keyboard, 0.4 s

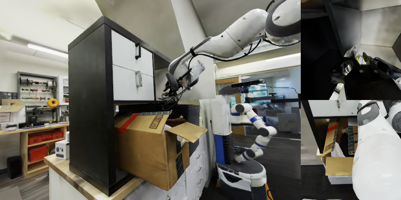R 128 -101 918, -52 38 77, -23 -93 30, 39. Camera 356, 0 -6 100, 100 5 0

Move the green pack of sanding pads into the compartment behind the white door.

> x39
